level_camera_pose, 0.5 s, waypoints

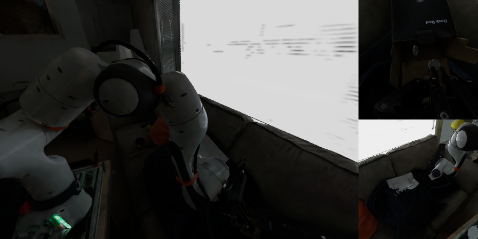R 263 634 310, 66 63 -41, -51 -2 -86, 9. Camera 969, -1 46 89, 100 2 0
R566659327566563459449498414009

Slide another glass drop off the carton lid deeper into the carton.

hold
